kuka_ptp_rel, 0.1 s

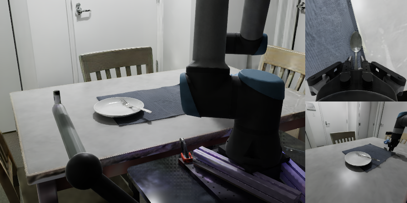R joints -217 -73 130 -147 -90 -20, 431 -154 35, 1 0 -100, -29 -96 0, 25. Camera -596 600 504, 84 -41 -36, -44 -90 0

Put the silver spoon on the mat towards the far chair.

PTP_REL {A1 0.00, A2 0.26, A3 0.10, A4 -0.37, A5 0.00, A6 0.00}
GRIP(25.1)
